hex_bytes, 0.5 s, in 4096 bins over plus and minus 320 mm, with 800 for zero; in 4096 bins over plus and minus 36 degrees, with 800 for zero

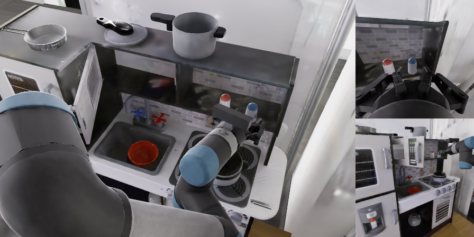R 193 604 615, 53 28 80, 83 0 -55, 60. Camera 850, 0 70 71, 100 0 0

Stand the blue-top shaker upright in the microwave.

8078038887F98057FA589
